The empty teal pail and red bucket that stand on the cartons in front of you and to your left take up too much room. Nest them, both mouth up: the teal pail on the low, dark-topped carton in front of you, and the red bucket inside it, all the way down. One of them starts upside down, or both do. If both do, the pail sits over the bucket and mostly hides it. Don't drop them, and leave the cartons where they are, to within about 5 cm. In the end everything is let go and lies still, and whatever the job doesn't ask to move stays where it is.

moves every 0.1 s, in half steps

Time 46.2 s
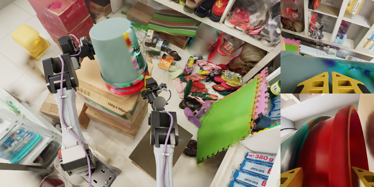C565 R509703366459491591473596498051 L454685408584510553493404528000

R484498500507470482500 L516564493491502495500
R488510498502476486500 L512568489490502494500
R488520492503476484500 L510570485488502495500
R485528484506474484500 L515568479490504494500
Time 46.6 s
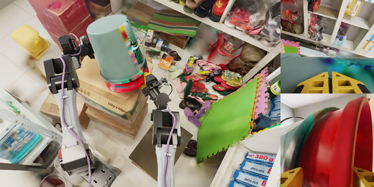C565 R508698368449487585478598502051 L453685410583510555492404528000

R481530482510472485500 L518566476490506494500
R477534478512470486500 L519564474491506495500
R475540474508474488500 L522560474493508496500
R476546472503478490500 L521556476493508496500
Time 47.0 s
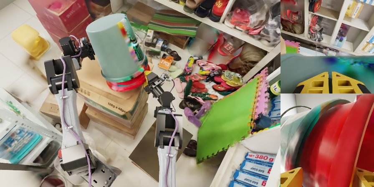C565 R509695368440481578482598510051 L453688410582510556491405530000

R478550473498484490500 L521546478494508498500
R481554476494490492500 L518536481497508497500
R487558478491494495500 L517526486498506499500
R490562481488496495500 L515518489
